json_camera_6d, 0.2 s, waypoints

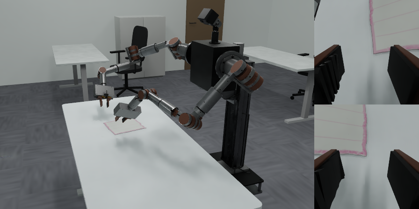R -373 3 2166, 12 91 -39, -86 -10 -50, 40. L -232 93 1904, -52 52 68, 84 18 51, 40. Camera 863, 0 -94 -34
{"right": {"position": [-0.373, 0.003, 2.166], "rotation": [0.497, -0.398, -0.771, -0.859, -0.099, -0.502], "gripper": 0.040}, "left": {"position": [-0.232, 0.093, 1.904], "rotation": [-0.145, -0.834, 0.532, 0.841, 0.179, 0.510], "gripper": 0.040}}

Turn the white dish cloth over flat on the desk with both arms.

{"done": true}
